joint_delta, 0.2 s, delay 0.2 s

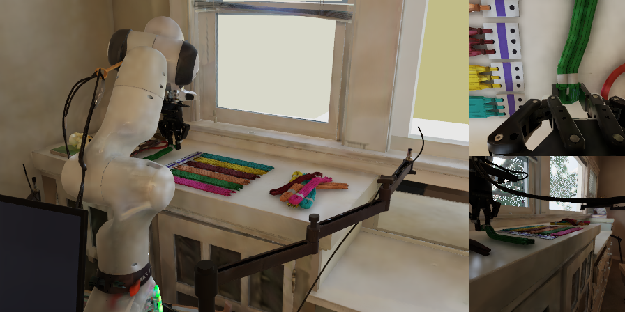R joints -7 30 24 -89 -14 116 37, 675 148 28, 0 -1 -100, 28 96 -1, 31. Camera -790 -459 513, 92 24 -32, 25 -97 1

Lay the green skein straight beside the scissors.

R509547494559495487500514
